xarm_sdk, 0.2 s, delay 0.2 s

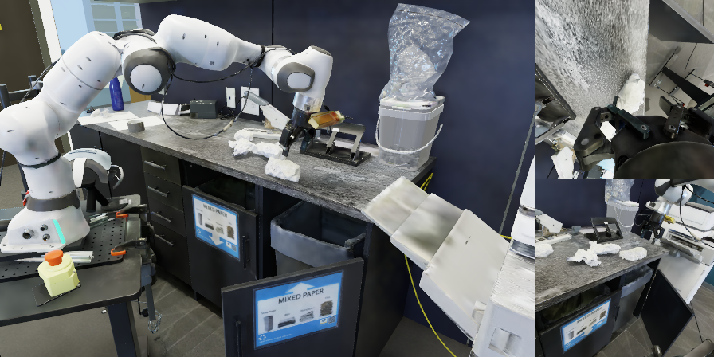R 726 39 106, -13 23 -97, -89 -46 1, 88. Camera 315 -1036 493, 26 88 -39, 96 -28 0
arm.set_servo_cartesian([726.3, 39.2, 105.8, 179.6, 15.2, -62.6])
arm.set_gripper_position(850)

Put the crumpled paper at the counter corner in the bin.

arm.set_servo_cartesian([723.8, 45.8, 79.9, 179.8, 14.9, -62.7])
arm.set_gripper_position(848)
